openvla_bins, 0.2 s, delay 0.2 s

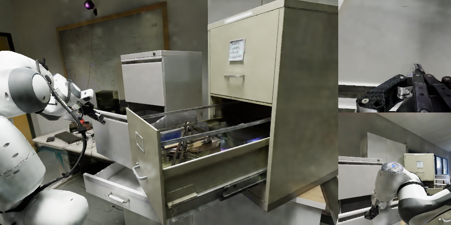R -369 57 1058, 47 61 65, -77 -9 63, 1. Camera 589, -5 -97 -24

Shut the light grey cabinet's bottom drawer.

136 125 138 129 129 127 2
